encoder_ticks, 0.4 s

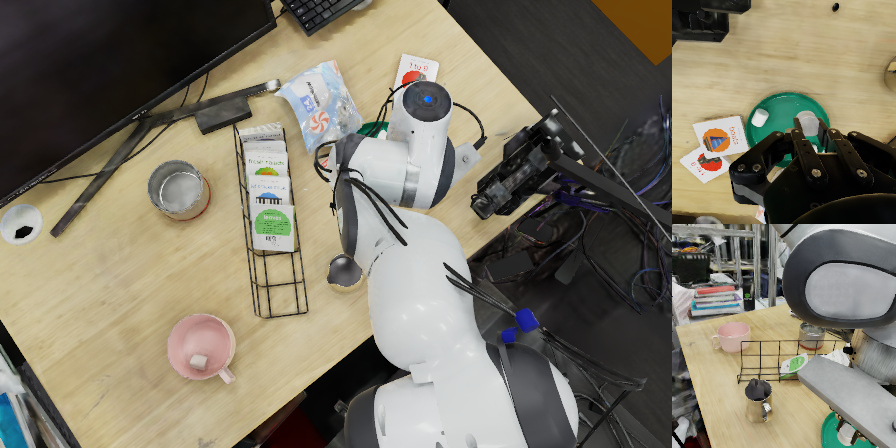R joints 26 25 -57 -127 32 136 -52, 463 -281 120, -1 0 -100, 4 100 0, 25. Camera 327 44 1170, 14 -15 -98, -71 -71 1
2341,2327,1397,604,2411,3601,1457,25

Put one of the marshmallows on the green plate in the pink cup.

2370,2305,1377,593,2389,3597,1479,24
